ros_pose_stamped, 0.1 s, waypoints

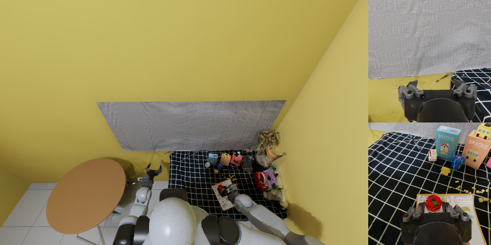R 337 -311 42, 61 22 -76, 34 -94 1, 42. L 536 207 77, 95 -13 -30, -14 -99 0, 90. Camera -112 -43 1232, 70 0 -71, -2 -100 -2
right_pose: {position: {x: 0.3366, y: -0.3106, z: 0.0422}, orientation: {x: -0.925, y: -0.162, z: -0.340, w: 0.057}}
right_gripper: {position: 0.0418}
left_pose: {position: {x: 0.5356, y: 0.2074, z: 0.0774}, orientation: {x: 0.804, y: -0.055, z: 0.591, w: 0.043}}
left_gripper: {position: 0.0898}

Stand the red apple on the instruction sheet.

right_pose: {position: {x: 0.3344, y: -0.3103, z: 0.0400}, orientation: {x: -0.926, y: -0.161, z: -0.335, w: 0.058}}
right_gripper: {position: 0.0582}
